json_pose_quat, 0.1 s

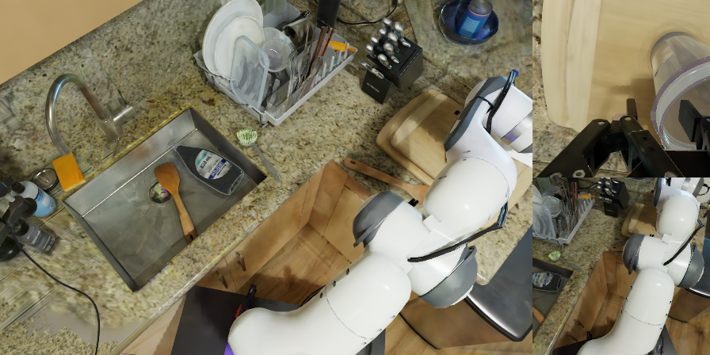R 657 -492 168, 19 -8 -98, 43 90 1, 46. Camera 1 32 1081, 44 8 -90, 18 -98 0
{"arm": {"position": [0.657, -0.492, 0.168], "rotation": [0.103, 0.219, 0.970, -0.018], "gripper": 0.046}}

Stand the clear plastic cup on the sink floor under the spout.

{"arm": {"position": [0.655, -0.490, 0.172], "rotation": [0.101, 0.219, 0.970, -0.019], "gripper": 0.045}}
